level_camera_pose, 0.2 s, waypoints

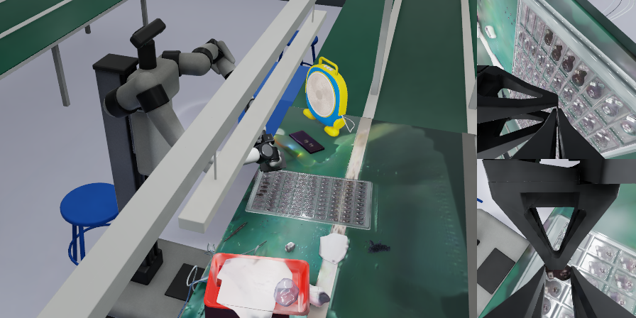R 115 1210 1710, -16 76 63, 97 0 25, 24. L 109 1207 1729, 20 66 -72, -17 75 64, 1. Camera 1285, 0 56 83, 100 0 0
R529802678484576563597500525024 L527802682520566428483575564001

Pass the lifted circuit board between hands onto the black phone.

R529802677484576563597500525019 L528802682520566428483575564000
